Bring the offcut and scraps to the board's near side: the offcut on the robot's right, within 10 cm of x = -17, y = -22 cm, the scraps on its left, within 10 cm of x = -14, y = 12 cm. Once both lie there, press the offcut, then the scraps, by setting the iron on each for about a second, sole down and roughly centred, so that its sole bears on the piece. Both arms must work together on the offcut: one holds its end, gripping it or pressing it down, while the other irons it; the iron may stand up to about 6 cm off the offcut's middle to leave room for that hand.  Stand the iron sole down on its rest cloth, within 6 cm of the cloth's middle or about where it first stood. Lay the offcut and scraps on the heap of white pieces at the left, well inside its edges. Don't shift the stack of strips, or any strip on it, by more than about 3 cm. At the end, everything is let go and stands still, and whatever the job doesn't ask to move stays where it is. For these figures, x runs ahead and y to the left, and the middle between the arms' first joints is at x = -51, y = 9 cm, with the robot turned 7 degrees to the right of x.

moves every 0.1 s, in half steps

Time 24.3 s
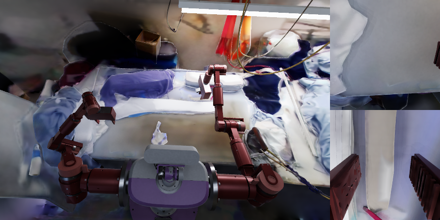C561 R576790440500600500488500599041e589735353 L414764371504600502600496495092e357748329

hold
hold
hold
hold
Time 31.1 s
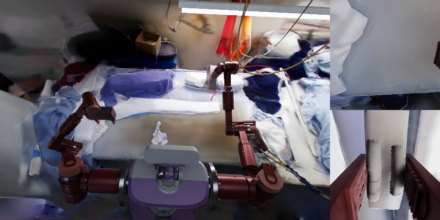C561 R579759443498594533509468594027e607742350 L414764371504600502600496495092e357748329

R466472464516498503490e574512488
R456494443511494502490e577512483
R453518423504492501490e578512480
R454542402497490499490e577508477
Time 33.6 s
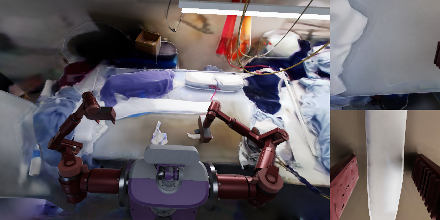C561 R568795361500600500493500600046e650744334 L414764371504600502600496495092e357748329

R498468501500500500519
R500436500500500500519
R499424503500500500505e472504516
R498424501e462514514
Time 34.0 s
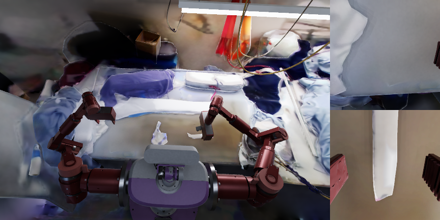C561 R568783361501600500493501600064e647743336 L414764371504600502600496495092e357748329

R497460499
R498490501
hold
hold
R517496505501510502500e511502490
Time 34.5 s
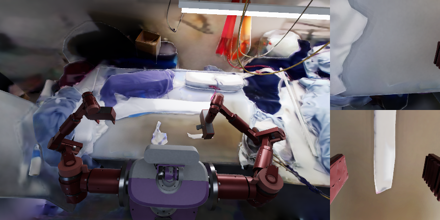C561 R568779362500600500494500600064e646744336 L414764371504600502600496495092e357748329

R566488519499536503500e542508464
R632478529496568506500e577512430
R692470524494596506500e605510396
R740462505492612503500e615500371
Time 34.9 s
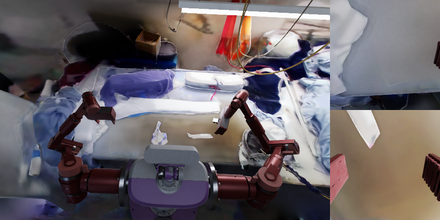C561 R599774366495600498549504587064e662745320 L414764371504600502600496495092e357748329

R764450477495616498500e614482357
R761438451498612494500e603466355
R729432434499596492500e584456368
R676436434501574491500e560454395
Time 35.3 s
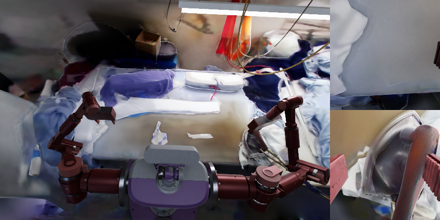C561 R650760357499600499596501529064e681739294 L414764371504600502600496495092e357748329

R605456454501546496500e534468435
R539484479499518498500e512486474
R507498495
hold
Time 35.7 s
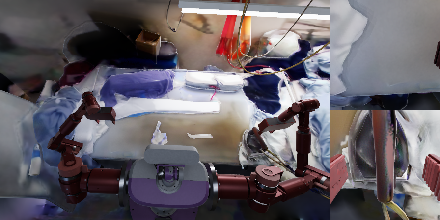C561 R659757352500600499599500515064e685736286 L414764371504600502600496495092e358748330

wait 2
L515502505499504498500e506500506
L557510518502516493500e522502520
L613520530503532486500e545502537
L664526537506546481500e568502554
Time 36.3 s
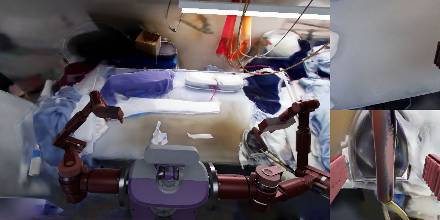C561 R659757352500600499599500515064e685736286 L431766376512599502597489478092e364748335

L706528534509556478500e588496566
L737528525511564477500e605490573
L756526510515570477500e620482574
L764522488520572478500e628474566
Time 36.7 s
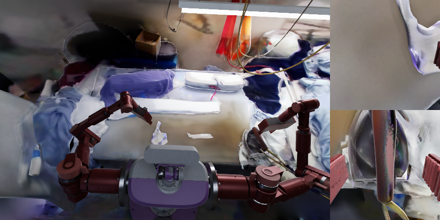C561 R659757352500600499599500515064e685736286 L482773380530595501572479434092e386745349

L759522468525572480500e634468558
L742522453528570484500e631464546
L718522443527566486500e625460536
L685520440525558487500e611462524
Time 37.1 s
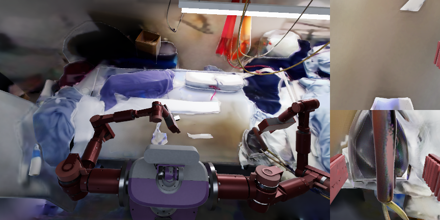C561 R659757352500600499599500515064e685736286 L530778370542591501527489404092e412738358

L648518445524546489500e592466514
L605514456519534493500e568474507
L560508472511520496500e541484502
L524502489504508499500e515494501
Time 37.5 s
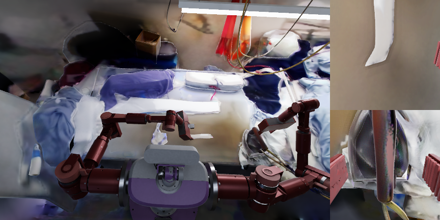C561 R659757352500600499599500515064e685736286 L550780362547588502506499400092e425734360

L504500499
hold
hold
hold
L500500500500500500460
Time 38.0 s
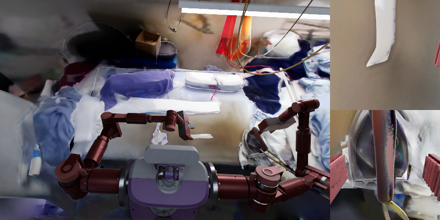C561 R659757352500600499599500515064e685736286 L550780362547588502505499400082e425733360

L500500500500500500460
L500500500500500500460
L500500500500500500460
L500500500500500500460
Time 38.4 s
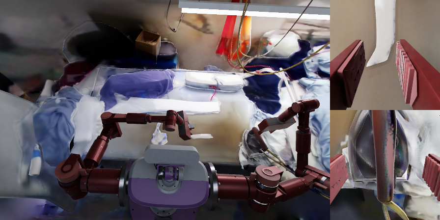C561 R659757352500600499599500515064e685736286 L550780362547588502505499400015e425733360

L500500500500500500475
hold
hold
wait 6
L507524502500498500500e503506497
